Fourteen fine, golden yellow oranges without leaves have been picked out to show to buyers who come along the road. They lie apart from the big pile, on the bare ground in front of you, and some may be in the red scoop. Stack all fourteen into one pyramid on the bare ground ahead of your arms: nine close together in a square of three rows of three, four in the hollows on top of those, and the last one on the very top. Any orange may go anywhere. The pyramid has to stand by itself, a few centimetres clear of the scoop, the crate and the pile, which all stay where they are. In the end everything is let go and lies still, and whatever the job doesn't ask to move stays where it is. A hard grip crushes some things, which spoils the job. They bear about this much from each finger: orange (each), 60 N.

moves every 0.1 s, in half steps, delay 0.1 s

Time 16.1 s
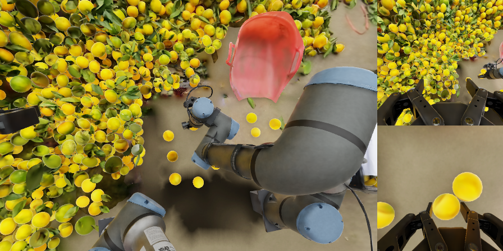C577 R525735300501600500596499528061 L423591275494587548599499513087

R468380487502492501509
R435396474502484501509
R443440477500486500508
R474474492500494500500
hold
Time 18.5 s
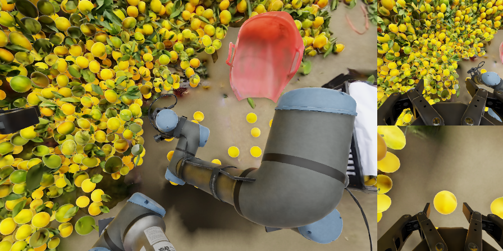C577 R493731286500600500586500550070 L423591275494587548599499513087

R497534501
R500522500
R500510500500500500460
R500500500500500500460
R500500500500500500460
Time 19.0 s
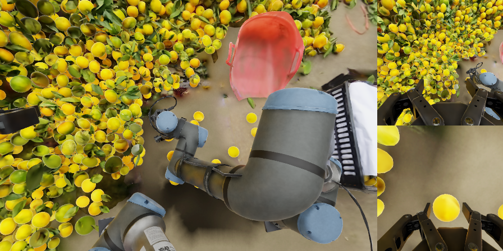C577 R492736286500600500586500550054 L423591275494587548599499513087

R500500500500500500460
R500500500500500500460
R500500500500500500460
hold
hold
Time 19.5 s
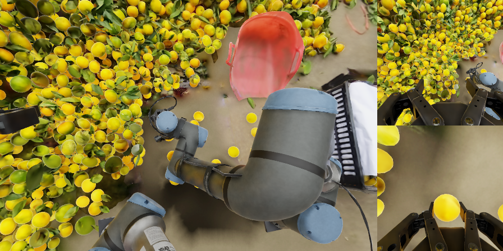C577 R492736286500600500586500550053 L423591275494587548599499513087

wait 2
R500452500
R500404500
R532380496502504501490
R567394491502510501490
R600412486500512500490
R605418485500512500490
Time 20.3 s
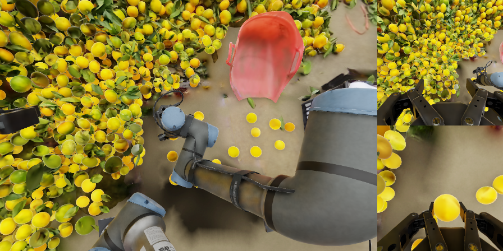C577 R500717285500600500588500547053 L423591275494587548599499513087

R609426483500512500490
R609424483502514501490
R567452491502508501490
R527478497
hold
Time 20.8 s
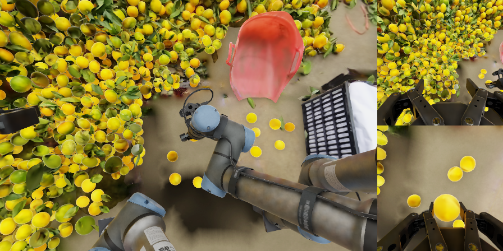C577 R521703282500600500592500540053 L423591275494587548599499513087

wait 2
R507516517500502500490
R536556557500506500490
R579606601498510499490
R614638620498512499490
R623634607499510502490
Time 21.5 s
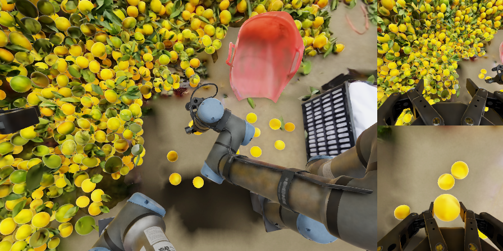C577 R533718297500600500594500535053 L423591275494587548599499513087

R595598571500508500490
R550546530
R513512506
hold
hold
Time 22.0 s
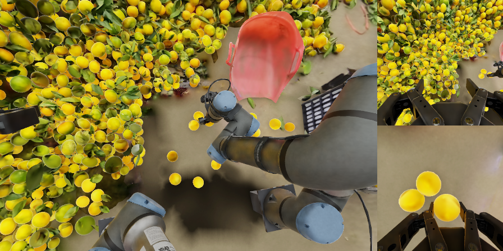C577 R544730306500600500595500532053 L423591275494587548599499513087

hold
R502512501
R501524503
R501534506
R501534506
R501526503499500502490
R500514500499500502514
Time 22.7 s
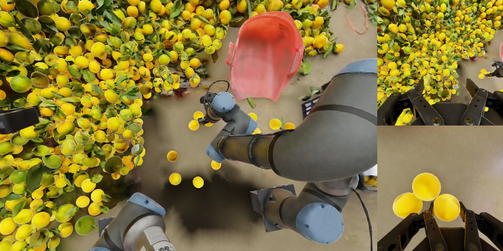C577 R544736307500600500595500532053 L423591275494587548599499513087

R500504500499500502507
R502502501500500500507
hold
hold
hold
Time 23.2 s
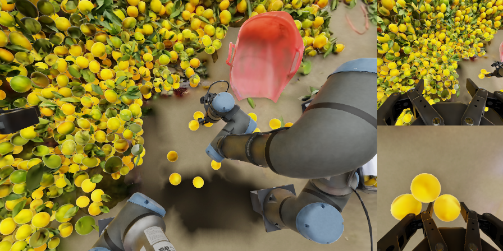C577 R544737307499600500595501532060 L423591275494587548599499513087

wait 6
R500452500
R500404500
R473378476496498502512
R448394452491496503512
R455438456492496502511
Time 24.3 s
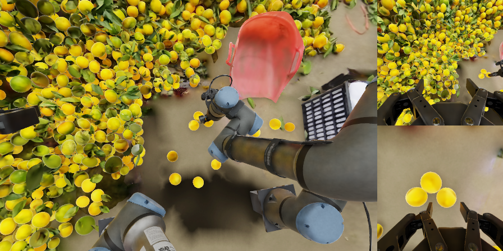C577 R541720303499600497594502533072 L423591275494587548599499513087

R480472484
hold
hold
hold
R471504482496498502500
R405516434488494506500
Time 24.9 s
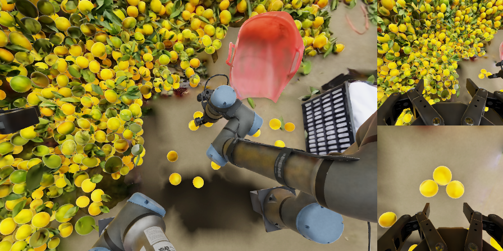C577 R537716300499600495594503534072 L423591275494587548599499513087

R333530369477490508500
R299540317471488507500
R320538307471490504500
R380528351480492501500
R448512427490496500500
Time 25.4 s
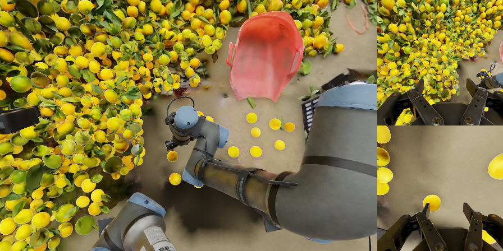C577 R500723265495597476591514539072 L423591275494587548599499513087

R488504482
hold
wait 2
R501512496506500499500
R500524493511500498500
R501532488517500497500
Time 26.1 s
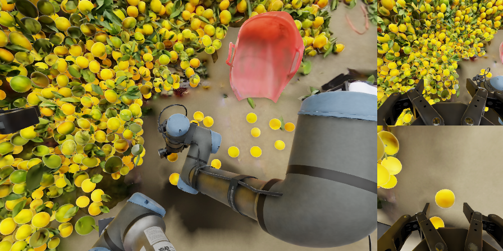C577 R498725262495597476591514540072 L423591275494587548599499513087

R500532490515500496500
R500532490509500497500
R500532493
R502532494
R501532496
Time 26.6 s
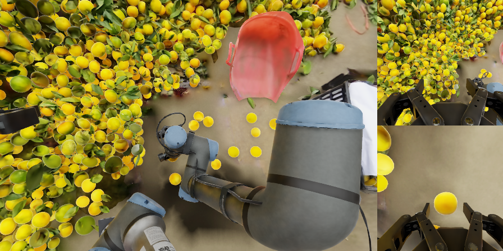C577 R498732260497599484591509541072 L423591275494587548599499513087

R499530494
R498518496500500500460
R498506499500500500460
R500500500500500500460
R500500500500500500460
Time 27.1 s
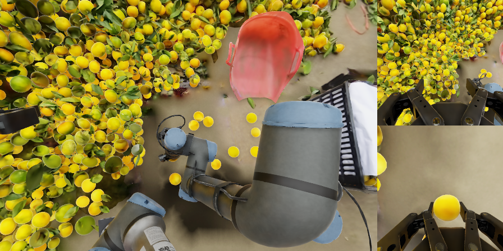C577 R498736259498599484591509541054 L423591275494587548599499513087

R500500500500500500460
R500500500500500500460
R500500500500500500460
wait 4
R501452506
R502404511
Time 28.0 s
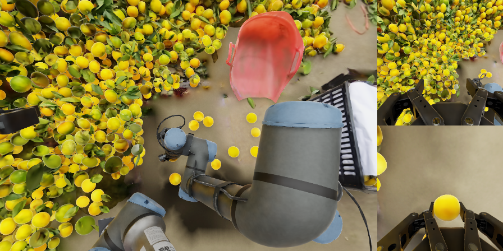C577 R498735260498599484591508541052 L423591275494587548599499513087

R533380501504504501490
R566394485508506498490
R557440484506506499490
R522472493
hold
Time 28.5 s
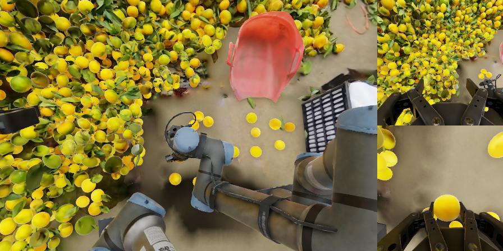C577 R507716259498599487592507538052 L423591275494587548599499513087

hold
hold
R513510524503502499490
R552532583510506500490
R607560647516512499490
R654574678518516495490
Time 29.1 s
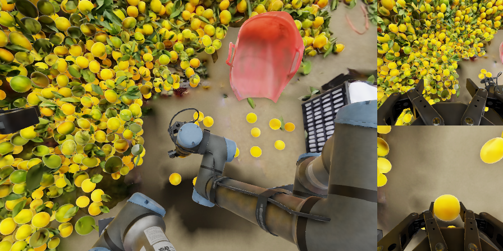C577 R515720271497600492593505535052 L423591275494587548599499513087

R662570659516516494490
R624548605511510495490
R562524548504504498490
R516506511
hold
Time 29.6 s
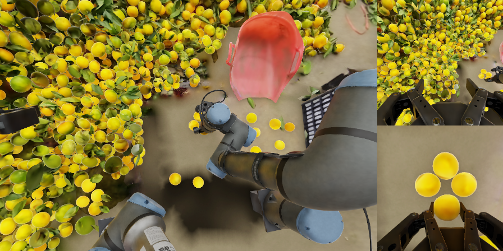C577 R538730293500600500596500529052 L423591275494587548599499513087

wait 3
R500512500
R499524502
R498534503
R498534503
R499524502
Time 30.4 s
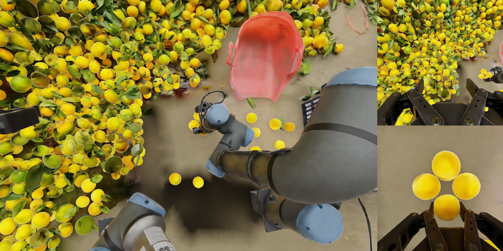C577 R538734294500600500596500529052 L423591275494587548599499513087

R499512502501500498514
R500502500501500498507
R500502500500500500507
hold
hold
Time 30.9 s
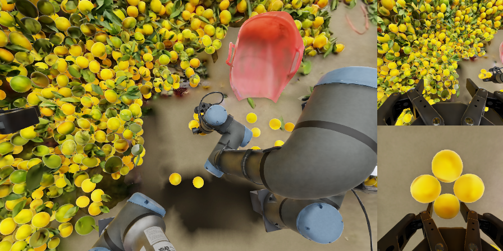C577 R537736294500600500596500529059 L423591275494587548599499513087

hold
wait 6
R500452500
R500404500
R519378472495494497508
R539394444487486494508
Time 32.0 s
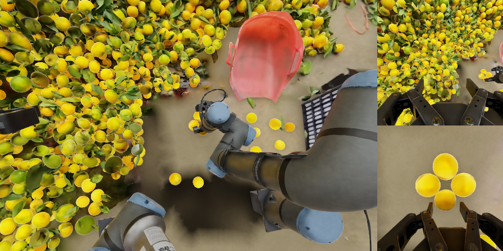C577 R538726293501600499596500529059 L423591275494587548599499513087

R533438452489488495507
R511472481496494499500
hold
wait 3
R505516455494490498500
R525546355480468491500
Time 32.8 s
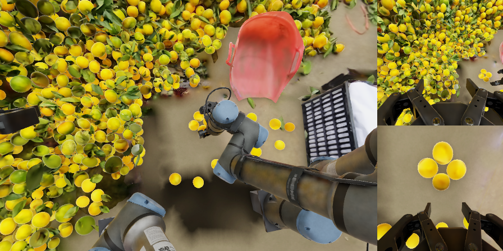C577 R543716286503600494594499535067 L423591275494587548599499513087

R561564272466450486500
R572552294469454486500
R547524394483476493500
R514506473497494498500
hold
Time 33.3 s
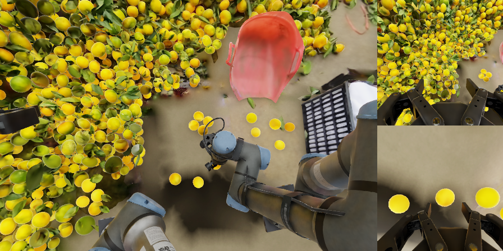C577 R553725252515597479581501559067 L423591275494587548599499513087

hold
hold
hold
R501512498
R501524496
R505532493
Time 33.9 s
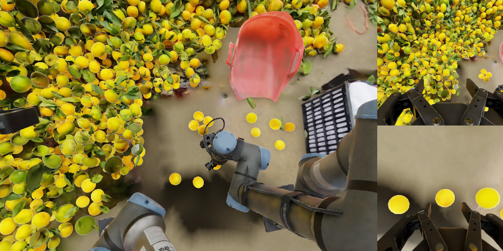C577 R553727251514597479581501558067 L423591275494587548599499513087

R506532492
R505526493
R505526493
R505528493
R505532493
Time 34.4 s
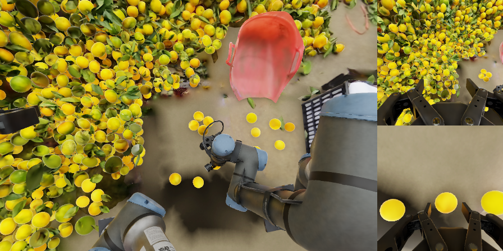C577 R554733250514597479581501558067 L423591275494587548599499513087

R505532493
R503524495
R502514497500500500460
R501504498500500500460
R501502498500500500460
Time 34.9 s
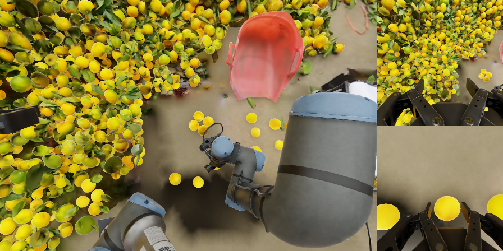C577 R554738249514597479581501558052 L423591275494587548599499513087

R501502498498500499460
R501502498498500499460
R501500498498500499460
hold
hold
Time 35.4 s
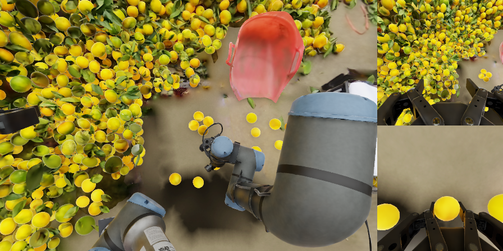C577 R554738249515597478581501558050 L423591275494587548599499513087

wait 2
R494452508
R489406516
R463382543507506505490
R446398560513514506490
R458440546511512505490
R481474521505506503490
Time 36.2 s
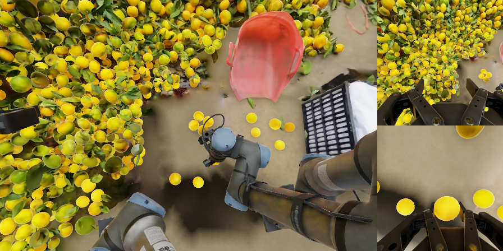C577 R548719256512598482584500554050 L423591275494587548599499513087

hold
hold
hold
hold
R462514534508508503490
R384546614522526510490
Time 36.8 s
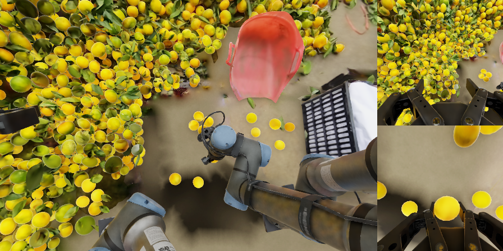C577 R546718259510598483585500552050 L423591275494587548599499513087

R323578689535542517490
R346578680530540516490
R426546597516522509490
R482514526503506502490
hold
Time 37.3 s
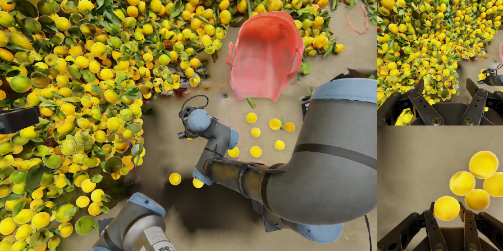C577 R520730287500600500595500532050 L423591275494587548599499513087

hold
hold
hold
R498510506501506498490
R495520511501510498490
R496530509501508498490
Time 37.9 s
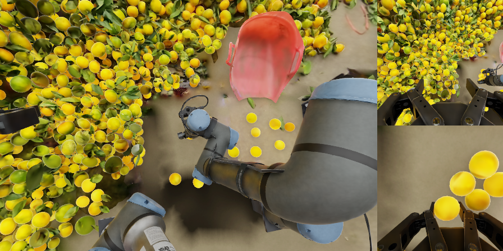C577 R520731288500600500595500531050 L423591275494587548599499513087

R497532505
R500520500
R500508500500500500514
R500500500500500500507
R500500500500500500507
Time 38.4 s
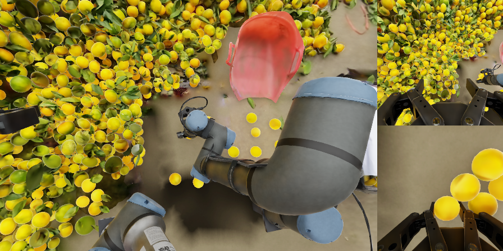C577 R520736288501600500596499528055 L423591275494587548599499513087

hold
hold
hold
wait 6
R500452500
R500404500
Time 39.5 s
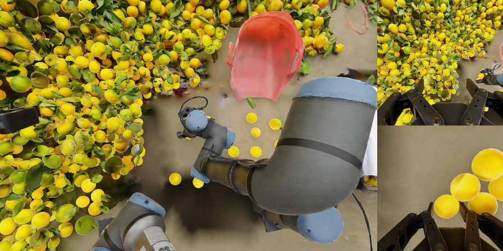C577 R520735288501600500596499528057 L423591275494587548599499513087

R528380519502506501509
R558394535503514499509
R552440531504512498509
R521474512
hold
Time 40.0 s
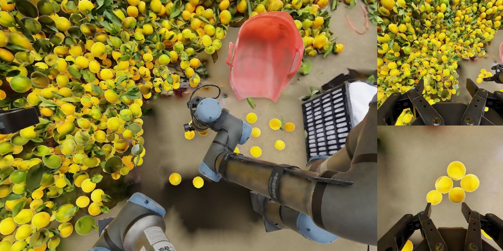C577 R527715293501600502597498523066 L423591275494587548599499513087

hold
hold
R523508509500502500500
R584526529503512499500
R670546550504524498500
R745558551508534496500
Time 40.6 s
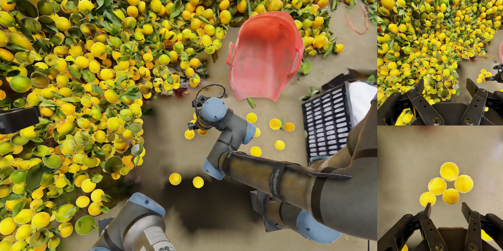C577 R541719297502600503599498516066 L423591275494587548599499513087

R787554529507538493500
R795544493508540491500
R769528460506538492500
R713516446505530493500
R636506455503520495500
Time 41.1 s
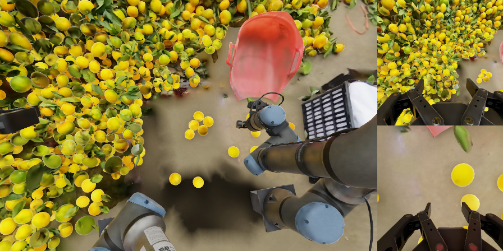C577 R597728297508599507599492489066 L423591275494587548599499513087

R559502478502508497500
R513500495
hold
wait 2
R502512501
R503524502
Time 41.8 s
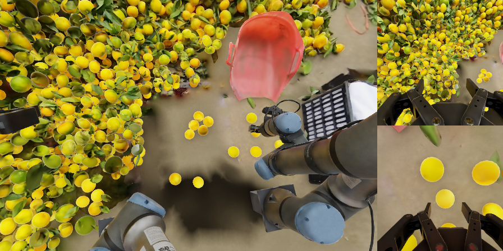C577 R610729292511599507598491483066 L423591275494587548599499513087

R504532505
R504532505
R504532505
R503532502
R503532502
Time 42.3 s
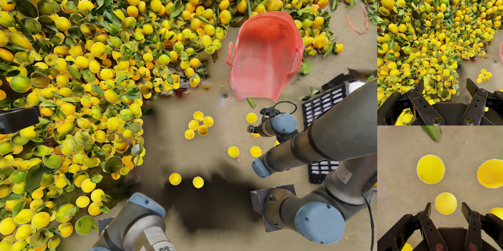C577 R610735293511599507598491483066 L423591275494587548599499513087

R503526502
R503514502500500500460
R502504501500500500460
R500500500500500500460
R500500500500500500460
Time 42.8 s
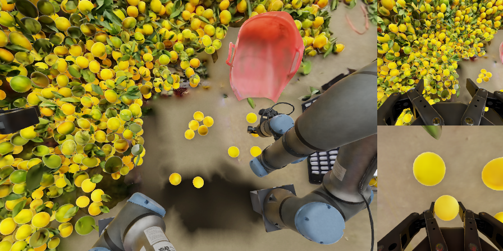C577 R611739294511599507598491483049 L423591275494587548599499513087

R500500500500500500460
R500500500500500500460
R500500500500500500460
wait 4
R497452498
R492404494
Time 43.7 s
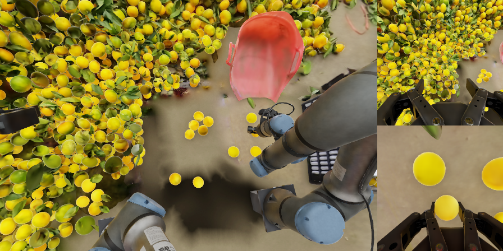C577 R611738293511599507598490483048 L423591275494587548599499513087

R457380502499488504490
R427396508497476505490
R438440508497478505490
R473472503499490502490
hold
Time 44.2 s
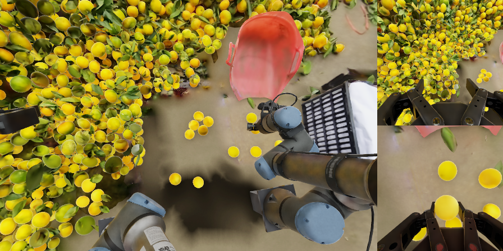C577 R601719294508599506600493494048 L423591275494587548599499513087

hold
hold
R447512517498484503490
R326544540492452509490
R216578541485422511490
R289560519488442506490
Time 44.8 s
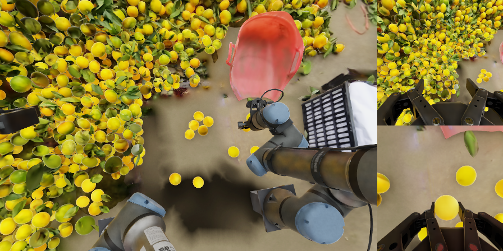C577 R583723298504600504599496512048 L423591275494587548599499513087

R359544497492460504490
R449518496498486503490
R458514498498490503490
hold
hold
